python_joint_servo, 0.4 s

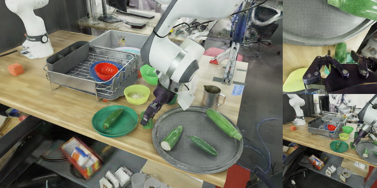R joints -12 36 15 -123 53 154 -89, 547 87 31, 7 47 -88, -64 70 32, 70. Camera -47 369 602, 76 -33 -56, -40 -92 0
arm.servo_j([-0.203, 0.631, 0.254, -2.150, 0.927, 2.695, -1.556])
arm.gripper.move(0.070)

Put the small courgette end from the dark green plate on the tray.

arm.servo_j([-0.206, 0.641, 0.258, -2.135, 0.905, 2.692, -1.533])
arm.gripper.move(0.069)
